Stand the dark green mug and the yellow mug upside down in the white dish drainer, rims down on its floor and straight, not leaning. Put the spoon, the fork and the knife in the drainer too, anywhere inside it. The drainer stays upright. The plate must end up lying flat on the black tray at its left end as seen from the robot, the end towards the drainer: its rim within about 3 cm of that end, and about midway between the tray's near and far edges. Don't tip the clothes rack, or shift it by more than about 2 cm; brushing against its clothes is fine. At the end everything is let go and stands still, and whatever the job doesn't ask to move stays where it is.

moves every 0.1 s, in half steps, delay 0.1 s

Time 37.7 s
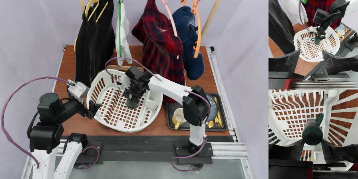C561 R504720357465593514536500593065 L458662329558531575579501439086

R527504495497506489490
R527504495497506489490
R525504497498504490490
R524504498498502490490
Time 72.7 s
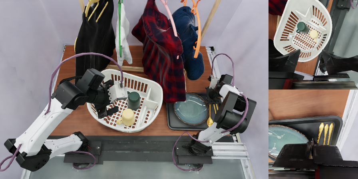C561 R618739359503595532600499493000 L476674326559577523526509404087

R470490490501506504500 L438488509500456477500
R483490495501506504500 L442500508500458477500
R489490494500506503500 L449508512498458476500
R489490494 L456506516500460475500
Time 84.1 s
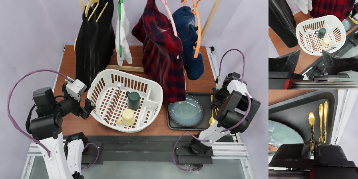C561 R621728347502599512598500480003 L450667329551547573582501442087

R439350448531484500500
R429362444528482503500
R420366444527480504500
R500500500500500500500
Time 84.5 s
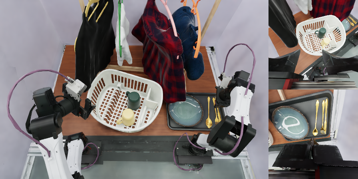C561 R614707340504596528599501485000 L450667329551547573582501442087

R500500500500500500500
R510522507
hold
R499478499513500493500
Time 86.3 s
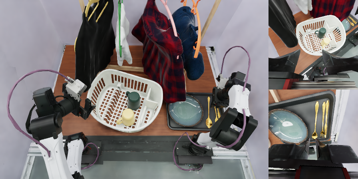C561 R617719344503597523599501484023 L450667329551547573582501442087

R521556527494508497500
R520544525499506496500
R517542522499506496500
R513540515497506497500
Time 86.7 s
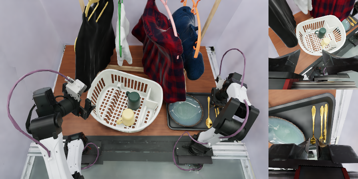C561 R620728348504598520598499482024 L450667329551547573582501442087

R509534511496506499500
R507528510
R506524508
R504522507
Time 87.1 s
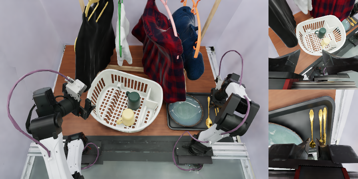C561 R622732350505598519598498480024 L450667329551547573582501442087

R503522506
R503524503494504500500
R501520501
R500516500
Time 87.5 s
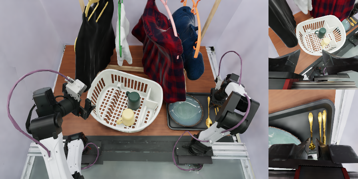C561 R623735351506598518598498480024 L450667329551547573582501442087

R500508500
hold
hold
hold
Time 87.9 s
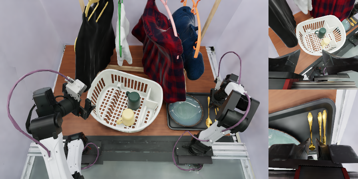C561 R623736351506598517598498479024 L450667329551547573582501442087

hold
hold
hold
hold
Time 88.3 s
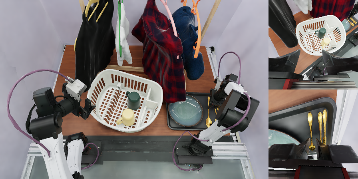C561 R623737351506599516598498478024 L450667329551547573582501442087

hold
R496500501
R490504502
R489512497497500503500
R490520493493500504500
R493528487490502507500
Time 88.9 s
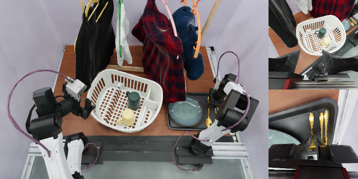C561 R622737351505599516598498479024 L450667329551547573582501442087

R493528487490500507500
R494524489492500506500
R496514493494500503500
R496514493496500504500
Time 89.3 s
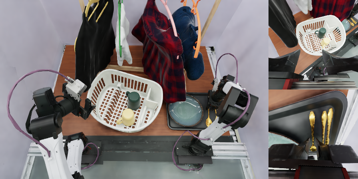C561 R621741350503599511598500478024 L450667329551547573582501442087

R494514492496500504500
R494516492494500503500
R496514493
R496514493
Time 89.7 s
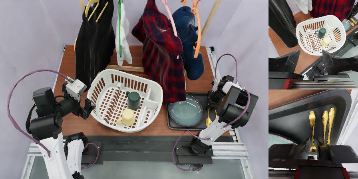C561 R621742349502600509598500478024 L450667329551547573582501442087

R496514493
R496514493496500504500
R496514493
R496512493
R496512493
R496512493
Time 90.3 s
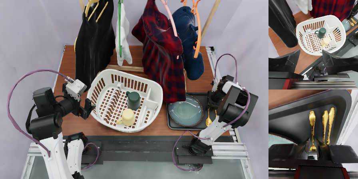C561 R621742349502600509598500478024 L450667329551547573582501442087

R496512493
R496512493
R496512493
R496512493
R496512493
R496512493496500504476
R496512493496500504476
R494512492496500504484
R493512493497500506494
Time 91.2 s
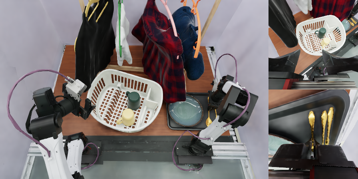C561 R621742349503600508598499478006 L450667329551547573582501442087

R493512493497500506494
R493512493497500506494
R493512493
R493512493
R493512493
R493512493
R493512493
R493512493
R493512493
R493512493
R493512493
R493512493
R493512493
R493512493
R493512493
R491482494
R491450497
R486412492507496504494
R481376487520494503494
R473346479535490498494
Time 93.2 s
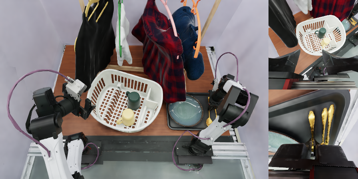C561 R620739348501600507598500478006 L450667329551547573582501442087

R469328472542486497494
R457334461542482497494
R450350451537480500494
R436364446533478501494
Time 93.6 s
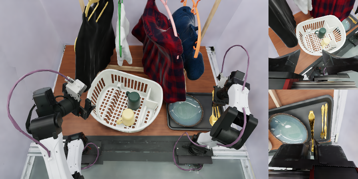C561 R616715345505596527598500482006 L450667329551547573582501442087

R426366444533476501494
R413374440531474503494
R403378436530474501494
R390390435525472503494
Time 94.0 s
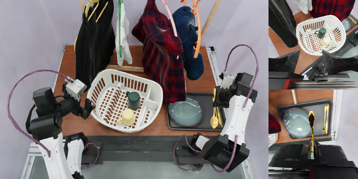C561 R607696337504590543599501490006 L450667329551547573582501442087

R383400433524474504494
R390418440518480507494
R402434449514488508494
R418446456511496506494
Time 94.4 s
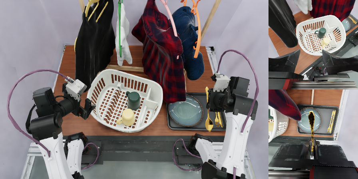C561 R590682329495584554600501508006 L450667329551547573582501442087

R426454467509504506494
R430456474510510504494
R455460484511518503494
R458464495513524504494
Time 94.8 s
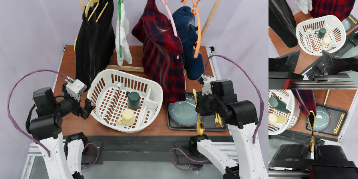C561 R573676323485583553598504522006 L450667329551547573582501442087

R455470503511528506494
R445470508511524506494
R435470515511520508494
R437472522510524510494
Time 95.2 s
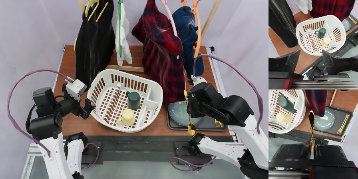C561 R562674321484583553597504522006 L450667329551547573582501442087

R432474526511522511494
R454476522511518511494
R449478523513516513494
R441478529513516515494
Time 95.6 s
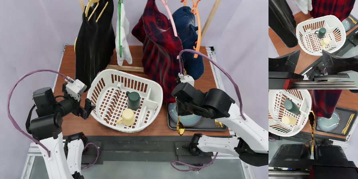C561 R551675323488585552598503517006 L450667329551546573582501442087

R424474532513512518494
R437474530511510517494
R435478535510510518494
R432478535510510518494
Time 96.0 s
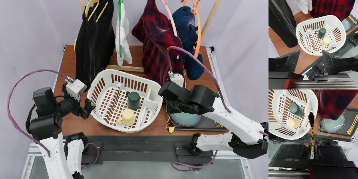C561 R541676326488585551599505514006 L450667329551546573582501442087

R418476535510510521494
R432476529510508518494
R432482532509510520494
R431482536507512521494
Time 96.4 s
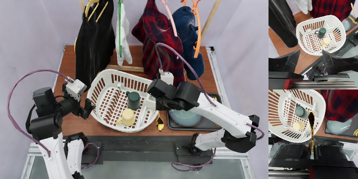C561 R530678329487585551599508511006 L450667329551546573582501442087

R417482542507514524494
R432482535507510521494
R432486535504512521494
R431486536503514523494
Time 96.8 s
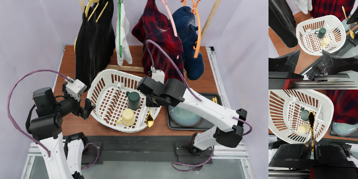C561 R521680333487585551599511506006 L450667329551546573582501442087

R417488542503516525494
R432488535503514523494
R434494536500516523494
R434490539502518524494
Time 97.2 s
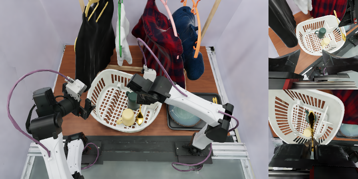C561 R510685338487586550599515499006 L450667329551546573582501442087

R421492549502520527494
R437492539502516524494
R440500539502518521494
R442504539503520520494
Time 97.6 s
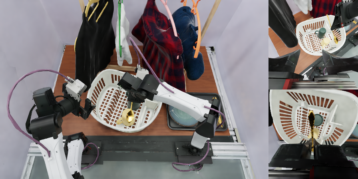C561 R501689342486586549598520492006 L450667329551546573582501442087

R430508546504522521494
R445502539504518518494
R449510537506518514494
R451514536507518513494
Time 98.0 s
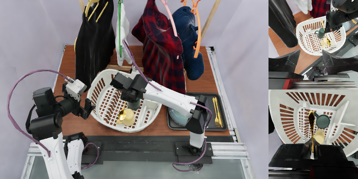C561 R492697346488587548596522484006 L450667329551546573582501442087

R444520540510520513494
R457512536510518510494
R462520536509518506494
R464520534507516504494
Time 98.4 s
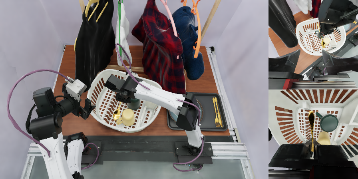C561 R486706349492588547595522476006 L450667329551546573582501442087

R458528537507516501494
R466546531497510497494
R476558524489506492494
R492544517486502492494
